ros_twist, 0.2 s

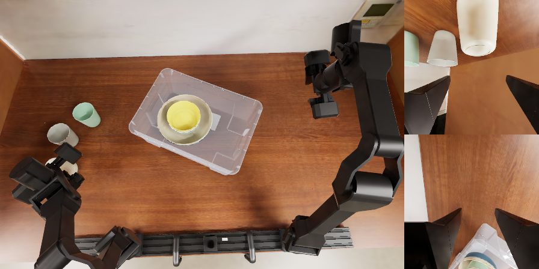R 424 -313 215, 29 -5 -96, -96 -8 -28, 50. L 244 507 135, 54 66 -52, -77 63 0, 85. Camera 66 28 794, 36 -1 -93, -3 -100 0

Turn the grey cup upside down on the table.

right_twist: {linear: {x: 0.000, y: 0.000, z: 0.000}, angular: {x: 0.00, y: 0.00, z: 0.00}}
right_gripper: {position: 0.049}
left_twist: {linear: {x: 0.109, y: 0.004, z: -0.014}, angular: {x: -0.31, y: 0.28, z: -0.18}}
left_gripper: {position: 0.086}
